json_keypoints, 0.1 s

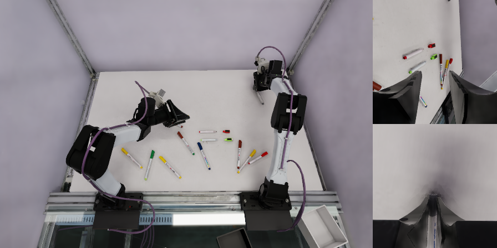R 607 -360 19, 67 20 -71, 28 -96 -1, 11. L 338 31 134, 50 -79 -36, -13 -48 87, 41. Camera -171 6 960, 50 1 -87, 0 -100 -2
{"right": {"points": [526.6, -384.2, 104.4, 602.8, -345.3, 18.7, 611.5, -375.5, 18.5]}, "left": {"points": [278.0, 125.8, 177.0, 333.6, 16.4, 160.2, 341.7, 46.0, 106.9]}}

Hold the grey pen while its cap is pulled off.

{"right": {"points": [514.0, -374.4, 145.0, 599.4, -341.4, 66.8, 603.7, -360.9, 65.8]}, "left": {"points": [285.2, 120.4, 174.6, 341.0, 10.8, 159.7, 350.0, 40.2, 105.8]}}
